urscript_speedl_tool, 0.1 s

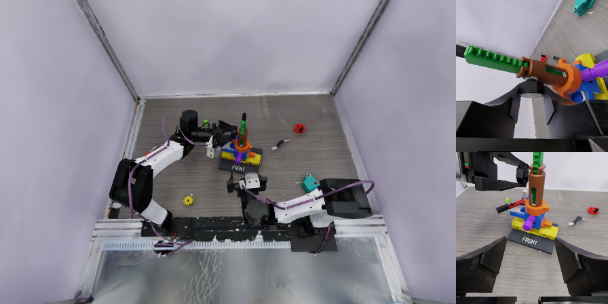R 38 768 329, -10 0 99, 99 -2 10, 88. L 0 726 492, 99 13 -1, -12 88 -46, 40. Camera 956, -3 87 49, 100 3 0

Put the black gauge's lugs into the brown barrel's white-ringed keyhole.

speedl(in_tool([0.000, 0.000, 0.000, 0.00, 0.00, 0.00]), a=5) # right
rq_move(1) # right
speedl(in_tool([0.003, 0.001, 0.000, 0.14, 0.00, 0.49]), a=5) # left
rq_move(255) # left
